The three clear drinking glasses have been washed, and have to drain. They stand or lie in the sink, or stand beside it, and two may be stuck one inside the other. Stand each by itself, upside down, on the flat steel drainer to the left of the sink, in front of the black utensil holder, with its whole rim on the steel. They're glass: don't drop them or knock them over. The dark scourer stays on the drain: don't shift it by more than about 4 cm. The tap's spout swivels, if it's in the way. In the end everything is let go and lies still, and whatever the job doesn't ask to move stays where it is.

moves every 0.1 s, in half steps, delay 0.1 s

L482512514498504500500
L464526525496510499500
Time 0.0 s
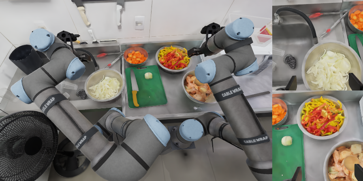C560 R584644387496588547600501506087 L418646378500588548600498505087

L437564546490522501500
L415598561486532500500
L397632573480546501500
L388656580476558501500
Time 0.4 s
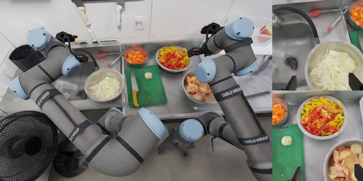C560 R584644387496588547600501506087 L411652383503589545600498497087

L382672581471568504500
L382680583469578506500
L382682583466586510500
L382684581464590513500
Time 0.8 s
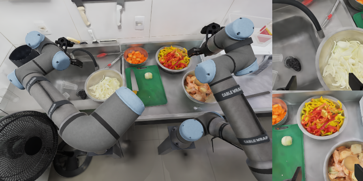C560 R584644387496588547600501506087 L397672393512594532596497471087

L382686581463596519500
L382688579465600523500
L382690579466602528500
L382690579468604530500
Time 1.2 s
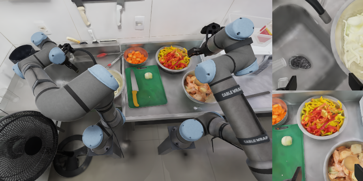C560 R584644387496588547600501506087 L383694402514598512578496437087

L382692579471602532500
L382692579475602535500
L383692577479600537500
L383694575483598538500
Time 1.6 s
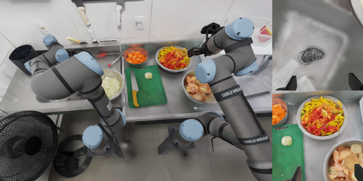C560 R584644387496588547600501506087 L369717411502600496545495411087

L385694573489592539500
L385696573491588537500
L388696569495578534500
L392698564498572532500
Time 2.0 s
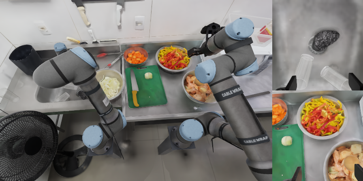C560 R584644387496588547600501506087 L354740420484598493509495401087

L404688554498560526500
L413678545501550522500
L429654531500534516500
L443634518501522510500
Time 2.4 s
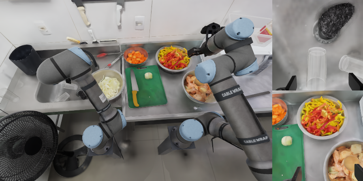C560 R584644387496588547600501506087 L343763427472596499483494402087

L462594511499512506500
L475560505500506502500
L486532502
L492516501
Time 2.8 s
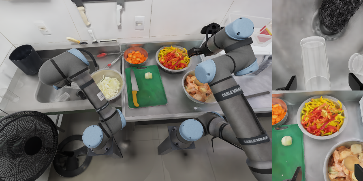C560 R584644387496588547600501506087 L337775429469595501476493403087

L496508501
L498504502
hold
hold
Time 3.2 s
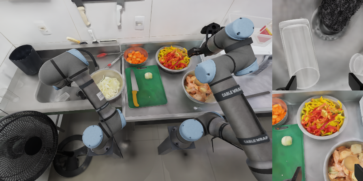C560 R584644387496588547600501506087 L337777429469595501476493403087

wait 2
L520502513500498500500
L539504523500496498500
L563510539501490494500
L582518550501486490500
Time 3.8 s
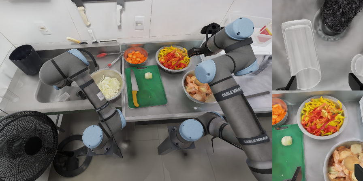C560 R584644387496588547600501506087 L338777430469595501476493403087

L576540547501486490500
L567562541501488492500
L545580526501492494500
L524592515501496496500
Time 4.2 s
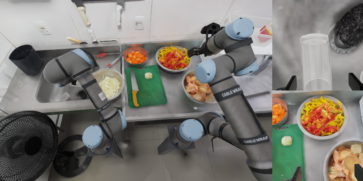C560 R584644387496588547600501506087 L347781436473596500481495402087

L511586508
L504578503
L502556500
L500536500
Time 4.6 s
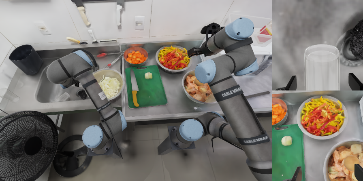C560 R584644387496588547600501506087 L349792437474596500483495402087

L500520500
L500510500
hold
hold
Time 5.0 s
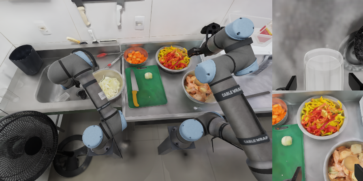C560 R584644387496588547600501506087 L349795437474597500483495402087

hold
hold
hold
L500498500500500500460
L500498500500500500460
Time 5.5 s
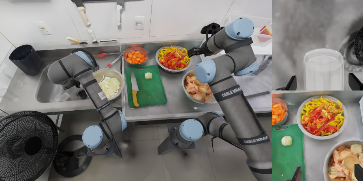C560 R584644387496588547600501506087 L349795437474597500483495402087

L500498500500500500460
hold
L500498500500500500460
L500498500500500500460
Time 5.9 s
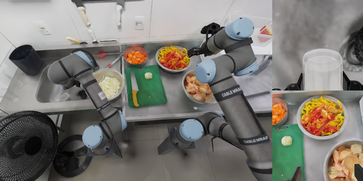C560 R584644387496588547600501506087 L349795437474597500483495402062

L500470500500500500460
L500440500500500500460
L497394479499482492490
L493356459498466484490
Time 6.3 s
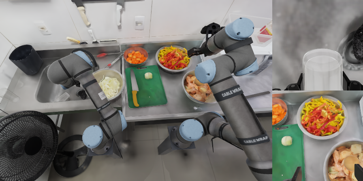C560 R584644387496588547600501506087 L349793437474597500483495402062

L480334441500440472490
L467324429501418460490
L453332429506402452490
L442340434511392449490
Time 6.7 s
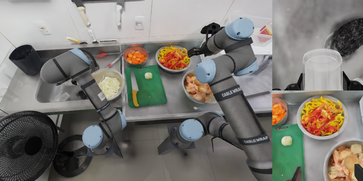C560 R584644387496588547600501506087 L347775431485599495503495400062

L435352443519388450490
L430362450525384451490
L427374460531384454490
L422382465536384456490
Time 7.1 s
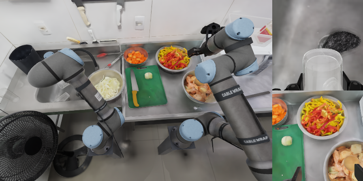C560 R584644387496588547600501506087 L340757424508600500547497412062

L419388471542384459490
L417394475545384464490
L414400476550384471490
L410404478554384477490
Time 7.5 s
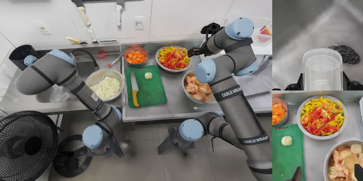C560 R584644387496588547600501506087 L330744420519595523582497444062

L408406479557384483490
L406408479558384490490
L404410481559384498490
L402412481558386504490
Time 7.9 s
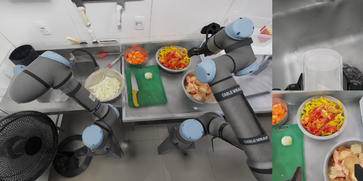C560 R584644387496588547600501506087 L319734418507586551599498489062

L398412480557386512490
L396412480556386518490
L392412477553386525490
L388416477552384531490
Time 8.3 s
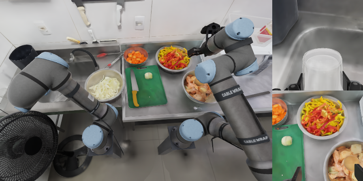C560 R584644387496588547600501506087 L306724416475572565593500536062

L384418478547384537490
L378418477545384542490
L366420476540384548490
L356418474533384551490
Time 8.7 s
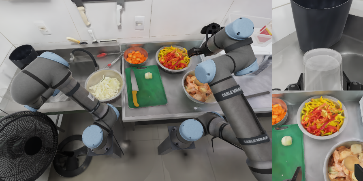C560 R584644387496588547600501506087 L291715413436554554565501576062

L342436474527388554490
L330452475521392553490
L360502479514410546490
L393548483509428536490
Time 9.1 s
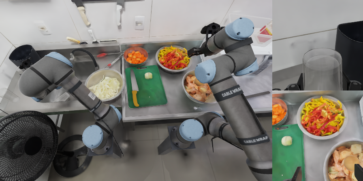C560 R584644387496588547600501506087 L271707410408532522523501597062

L435574489505452525490
L467586493502472514490
L484568498501484508490
L494546499501492504490
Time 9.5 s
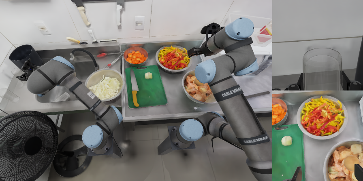C560 R584644387496588547600501506087 L261713409402520500500500600062

L498526500
L500512500
L502506500
hold
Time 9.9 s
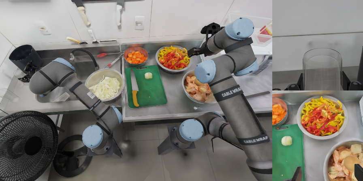C560 R584644387496588547600501506087 L261717408402519497497500600062

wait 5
L498502500
L498504500
L498506500
L498508500
L500508500
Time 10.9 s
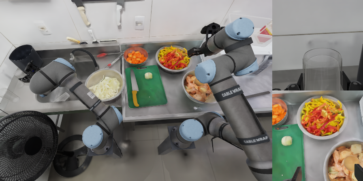C560 R584644387496588547600501506087 L261718409402519497497500600062

L500508500
L500508500
L500508500
L500508500
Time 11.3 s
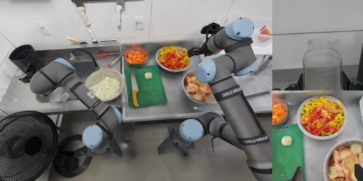C560 R584644387496588547600501506087 L261719409402519497497500600062

L500508500
L500508500
L500508500
L498508500
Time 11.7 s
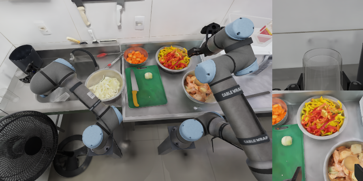C560 R584644387496588547600501506087 L261720409402519497497500600062

L498508500
L498508500
L500510500
L500512500
